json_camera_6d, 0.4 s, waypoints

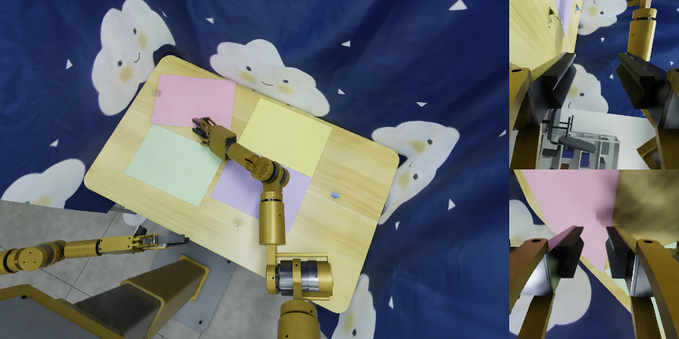R -209 -158 923, -61 -42 67, -8 88 47, 23. L -214 211 767, 100 -8 2, -2 -39 -92, 42. Camera 893, 1 -24 -97
{"right": {"position": [-0.209, -0.158, 0.923], "rotation": [0.788, -0.232, 0.570, -0.083, 0.878, 0.472], "gripper": 0.023}, "left": {"position": [-0.214, 0.211, 0.767], "rotation": [-0.086, -0.918, 0.388, -0.015, -0.388, -0.922], "gripper": 0.042}}

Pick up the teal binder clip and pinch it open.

{"right": {"position": [-0.198, -0.159, 0.890], "rotation": [0.788, -0.259, 0.558, -0.048, 0.879, 0.475], "gripper": 0.050}, "left": {"position": [-0.214, 0.211, 0.768], "rotation": [-0.085, -0.918, 0.387, -0.015, -0.388, -0.922], "gripper": 0.043}}
